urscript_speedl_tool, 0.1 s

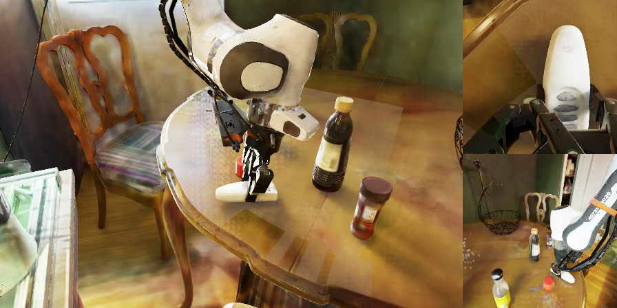R 41 431 523, -20 98 -3, -15 0 99, 48. Camera 456, 1 55 84, 100 -1 0

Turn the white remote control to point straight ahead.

speedl(in_tool([-0.003, -0.003, 0.017, 0.00, 0.00, 0.00]), a=5)
rq_move(232)
